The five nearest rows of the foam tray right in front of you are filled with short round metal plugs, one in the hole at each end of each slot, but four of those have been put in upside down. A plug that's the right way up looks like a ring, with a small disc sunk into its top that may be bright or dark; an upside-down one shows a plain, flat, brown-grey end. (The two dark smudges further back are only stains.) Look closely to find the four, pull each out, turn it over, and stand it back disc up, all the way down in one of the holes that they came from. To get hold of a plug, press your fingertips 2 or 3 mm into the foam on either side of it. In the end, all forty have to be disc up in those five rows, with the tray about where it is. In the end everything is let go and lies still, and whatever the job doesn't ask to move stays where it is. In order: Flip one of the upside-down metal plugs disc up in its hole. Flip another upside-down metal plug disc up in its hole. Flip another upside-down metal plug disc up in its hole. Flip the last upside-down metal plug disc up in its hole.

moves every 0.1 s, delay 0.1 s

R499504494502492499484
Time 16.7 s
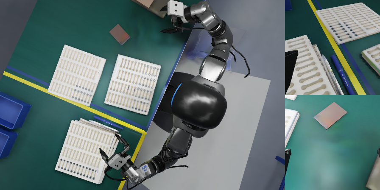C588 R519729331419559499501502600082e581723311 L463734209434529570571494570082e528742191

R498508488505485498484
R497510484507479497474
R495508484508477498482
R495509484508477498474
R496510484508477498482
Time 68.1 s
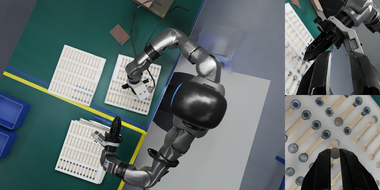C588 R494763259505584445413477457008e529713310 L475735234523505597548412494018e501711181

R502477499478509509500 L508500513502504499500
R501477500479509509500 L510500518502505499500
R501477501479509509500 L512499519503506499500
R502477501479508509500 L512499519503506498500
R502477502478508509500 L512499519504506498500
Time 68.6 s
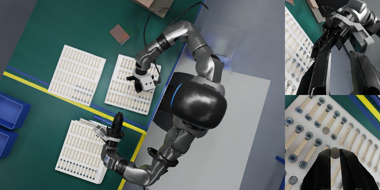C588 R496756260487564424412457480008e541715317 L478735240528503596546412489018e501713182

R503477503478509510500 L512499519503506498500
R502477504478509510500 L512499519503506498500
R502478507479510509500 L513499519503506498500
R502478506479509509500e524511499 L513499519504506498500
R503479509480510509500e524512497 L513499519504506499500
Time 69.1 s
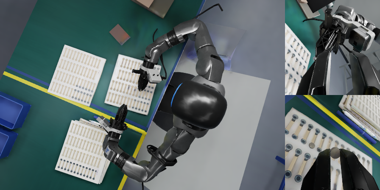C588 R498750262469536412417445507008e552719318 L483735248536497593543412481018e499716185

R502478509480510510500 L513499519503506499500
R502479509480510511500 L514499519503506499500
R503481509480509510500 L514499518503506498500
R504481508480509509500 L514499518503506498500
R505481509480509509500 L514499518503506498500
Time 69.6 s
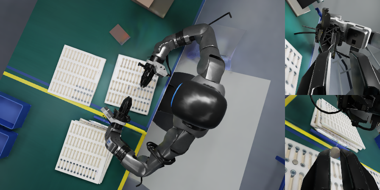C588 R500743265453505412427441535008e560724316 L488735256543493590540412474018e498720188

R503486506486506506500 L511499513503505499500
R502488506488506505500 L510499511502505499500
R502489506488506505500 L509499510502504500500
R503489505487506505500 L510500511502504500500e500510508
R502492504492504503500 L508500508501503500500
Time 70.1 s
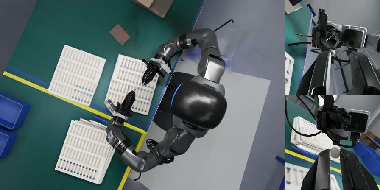C588 R501738268446483418437444554008e563728313 L492735261548489587537412469018e497723192

R501494502493503502500 L507499506501503500500
R499495500493503502500 L506499505501503500500
R498495499491504503500 L508499507502504500500
R498496499492504503500 L508499507501504500500
R499496499492504502500 L508499507501503500500
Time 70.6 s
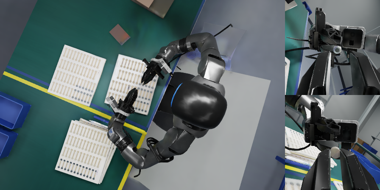C588 R500736267442472423442447562008e563731310 L494735263550487585535413466018e497725194

R500497500495503501500 L506499505
R501498500497501501500 L505499504
L504498502
R502499500 L504498502
R502499499 L503498501
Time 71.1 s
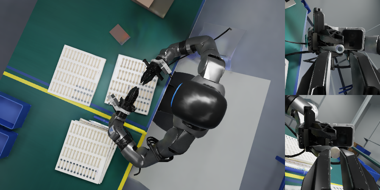C588 R499735268441468426445449566008e563733308 L495736264551487585535413466018e497726194

R502499499 L503498501
L503498501
L502499501
hold
hold
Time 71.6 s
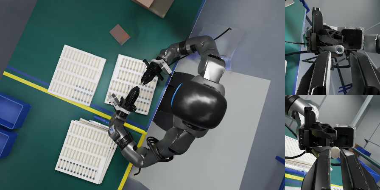C588 R500735267442468426444449566008e563733308 L496735265552487584534413465018e497726194

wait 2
L502499502
L504499504
L506499506
L506499506
L506499506
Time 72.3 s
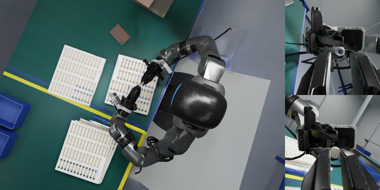C588 R500735267441468426444449566008e563733308 L497735266552487584534413465018e497727195

L504499504
L503499503
L502499502
L502499501
hold
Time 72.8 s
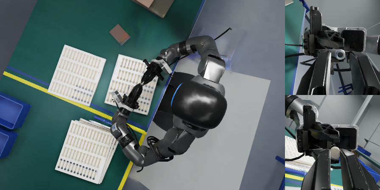C588 R500735267441468426444449566008e563733308 L499735268552487584534413465018e498727195

hold
hold
hold
L500500500500500500489
L500500500500500500489
L500500500500500500495
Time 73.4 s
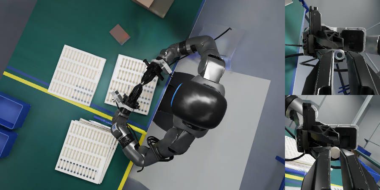C588 R500735267442467426444449566008e563733308 L499735268552487585535413465008e498727195

hold
hold
hold
R499501500500500499510
R499500500500500499510
R499500500500500499507
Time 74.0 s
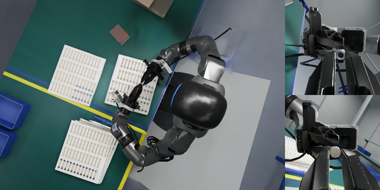C588 R500735268441468426444450566016e563733308 L499735268552487585534413465008e498727195

hold
hold
hold
R505500506500502500500 L496502497500505507500
R511500512500504500500 L493503493500509514500
R512499519500506500500 L491510491498512519500
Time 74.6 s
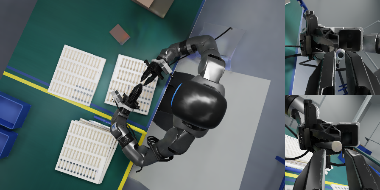C588 R501736269439469427444451567017e564732309 L498734267557488581538416461008e496726196

R510498520501506501500 L492514489497512520500
R505497522501506501500 L493517489497512520500
R502497524500507501500 L494517490497512520500
R496498525500507500500 L494518491497512520500
R494499525500507500500 L494518492498512521500
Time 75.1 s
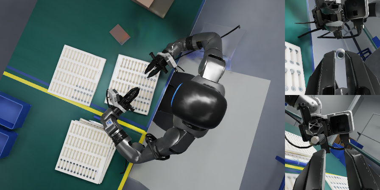C588 R504735278433470432450450571017e568729311 L496738263572508569552429453008e491722200

R495500517500505500500 L495518492498512521500
R498501508 L495518492498513521500
R500500502 L496517493498513521500
L496517494499513521500
L496517494499512521500
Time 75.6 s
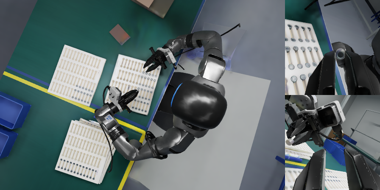C588 R502735282431470434453450573017e568729311 L495745260579530554561445442008e489719204

L496517495499513521500e494489505
Re503504496 L496517495498513521500e494487504
Re503504496 L496517495498513521500
L497519494498512521500
L496517495499512522500
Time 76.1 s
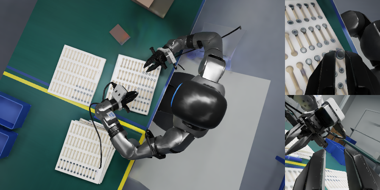C588 R503735282430470435454450573017e569729311 L494751259576552539561463430008e487716205

L496516496499513522500
L495516496499513522500
L495516497499513522500
L496516497500513522500e496489501
L495516498500513522500e496489501
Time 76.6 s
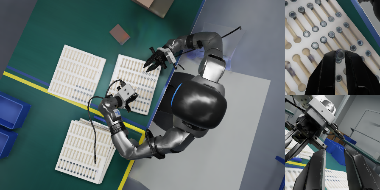C588 R502735282431470435453450573017e569729311 L494758258563573525555481419008e486714206

L496516496499513521500
L497518497499513521500
L496515499499512521500
L495511499499508516500
L495509500499507514500
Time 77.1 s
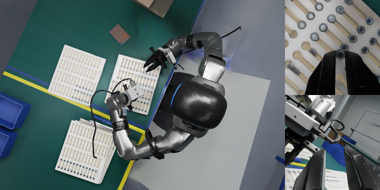C588 R502735282431470435454450573017e569730310 L494764256545588515543493410008e486712206

L495508500500507513500
Re502504496 L495509500500507514500
Re502504495 L495507500500505511500
L494507500500503507500
L494507501500501504500
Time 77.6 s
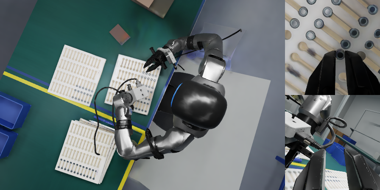C588 R502735282430469435454450573017e570730309 L494767256535593511535498406008e486712207

L494505501500500503500
L495503500
L495501500
L495501501
L495501501
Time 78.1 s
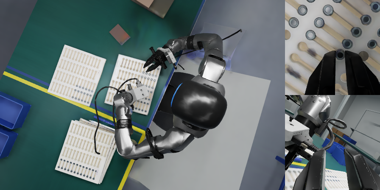C588 R502735282431470435453450573017e570730309 L494768256534593511535499406008e486712207

L495501500
L495501500
L497500500
L498500500
hold
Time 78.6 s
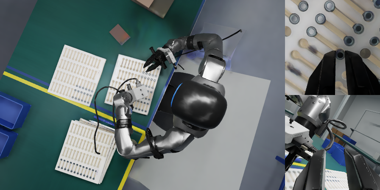C588 R502735282431470435453450573017e570730309 L493769256533594511535499406008e486712207

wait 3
L500502500
L500504499
L500505499
L501506499
L502505500
L502503500
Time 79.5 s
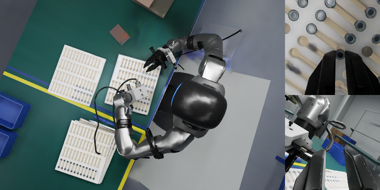C588 R502735282431470435453450573017e570730309 L492770256532594511535499406009e486713207

L502502500
L501501499
L501501499
L501501499
L501501499
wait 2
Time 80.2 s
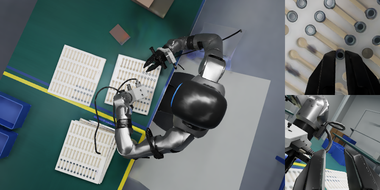C588 R502735282431470435453450573017e570730309 L493770256532594511535499406009e486713208

hold
L500501500
hold
L500501500
L501501500
L501502501
L500502501
hold
L500502500
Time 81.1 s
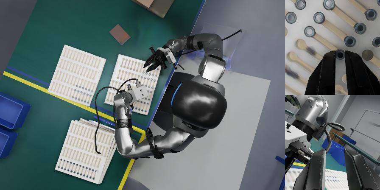C588 R502735282431470435453450573017e570730309 L493771256533594511535499406009e486713208

hold
L500502500
L500502500
L500503500
hold
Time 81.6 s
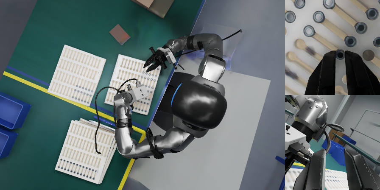C588 R502735282431470435453450573017e570730309 L493771256532594511535499406009e486714208

hold
hold
hold
L500501500500500500510
L500501500500500500510
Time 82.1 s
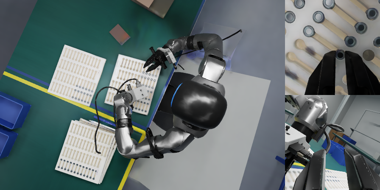C588 R502735282431470435453450573017e570730309 L493772256532594511535499406011e486714208

L500500500500500500507
L501500498
L501500498
L501500498
L501495498
L501490498
L502485493
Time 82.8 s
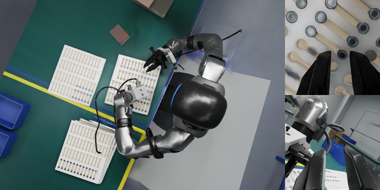C588 R502735282431470435453450573017e570730309 L493771255532594509535497406018e486713207

L503480493
L504485493
L504492497503500500500
L503497499503500501500
L502499497
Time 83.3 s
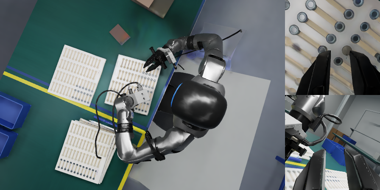C588 R502735282431470435453450573017e570730309 L494768251532594509535497406018e486711203

L502500497
L501500498
hold
L499498502
L499498502
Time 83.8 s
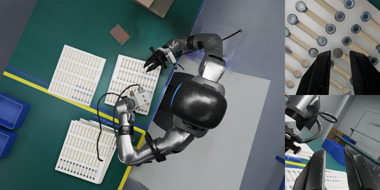C588 R502735282431470435453450573017e570730309 L496768249533594510535498406018e487711201

L498498502
L499498503
L499499502
L499499502
L499499501
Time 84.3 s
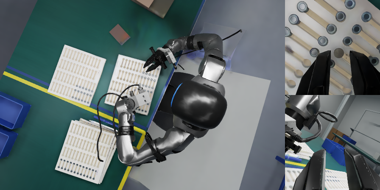C588 R502735282431470435453450573017e570730309 L495768250532594511535499406018e487711201

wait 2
L500502500
L500505499
L500505499
L500507499
L501508499
L501508498
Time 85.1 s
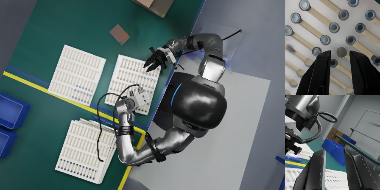C588 R502735282431470435453450573017e570730309 L495769250531594512535500406018e487711201

L501506498
L501506499
L501507499
L501506499
L501504498
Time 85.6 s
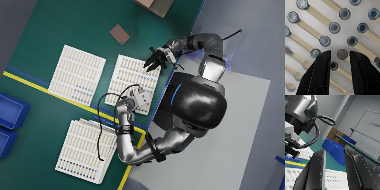C588 R502735282431470435453450573017e570730309 L495771250531594512535500406018e487712201

L501502498
L502502498
L501502498
L501502498
L501502499
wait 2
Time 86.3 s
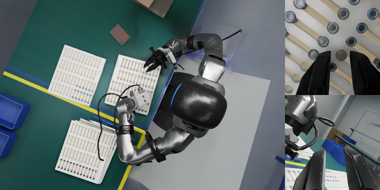C588 R502735282431470435453450573017e570730309 L495771250532594512535500406018e487712202

hold
hold
L500500500500500499489
L500500500500500499489
L500500501501500500494
hold
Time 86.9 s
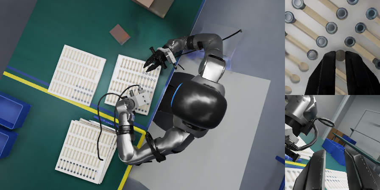C588 R502735282431470435453450573017e570730309 L495772250532594511534499406008e487712202

hold
hold
L500498500
L500496500
L500492500
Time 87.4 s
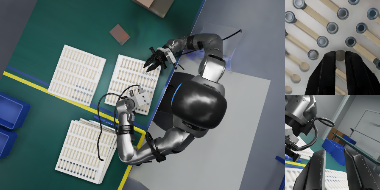C588 R502735282431470435453450573017e570730309 L495772250532594512535500406008e487712201

L500489500
L500484500500496493500
L500482500500492486500
L500480501500488481500
L500480503501488480500
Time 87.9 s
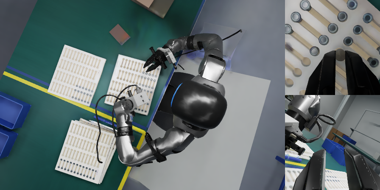C588 R502735282431470435453450573017e570730309 L495766250541590515543495410008e487711200

L500480503501487480500
L500480503501487479500
R501500499 L500479504501487479500
R503500497500498500500 L499479505502487479500
R504500495 L500479506502488480500
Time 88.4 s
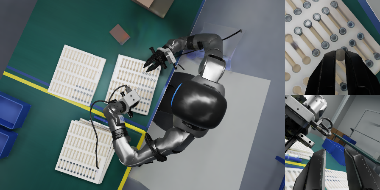C588 R503735282431470435453450573017e570730309 L495759251562575525556480420008e487711200

R505500494500497500500e503503496 L500480506502488480500
R505500494 L500480506501487479500
R504500495500498501500 L500480507501487479500
R503499495500498501500 L500479508502487479500
R504500493 L500479508502487479500
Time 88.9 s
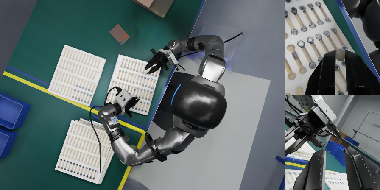C588 R504735280433469433451450572017e571731308 L495753253574555539563463432008e488712200

R504500492500497500500 L500479508502487479500
R504500492500497500500 L500480508502487480500
R503500493500497500500 L501480509502487480500
R503500492500497500500 L500480510502487480500
R503501491500497500500 L499480510502487480500
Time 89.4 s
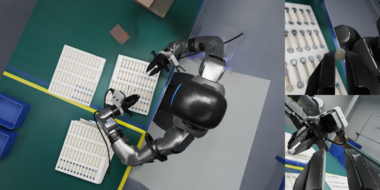C588 R506735277435469431449450570017e571732307 L496746257578532554562445444008e488714200

R502501491500497500500 L499480510502487480500
R501501491500497500500 L501480510503487479500
R500501491500497500500 L501480511503487479500
R499501491500497500500 L502480511503487480500e503500494
R499500491500497500500 L502480512503487480500e503500493
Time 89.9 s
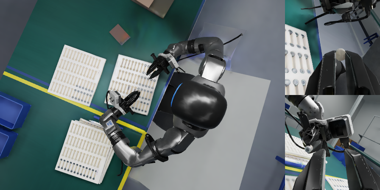C588 R506735274437468429447450569017e571732307 L496741261571510570554428456008e490716198

R498500492500497500500 L504483511502488481500
R498500492500497501500 L505486510502490483500
R498500493500497501500e497505495 L504486509503492486500
R499501496 L501488506503495492500
R498500499 L502490505503496493500
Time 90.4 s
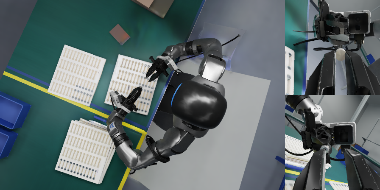C588 R505735271440468427445450567017e570733306 L498737265560495580542417463008e492717195

R498500499 L503492505503495492500
R497500498500499500500 L504492506503494490500
R497500497 L504491507503493490500
R498500497 L502491505503495494500e508510496
R499500498 L500491503503498497500e506509498
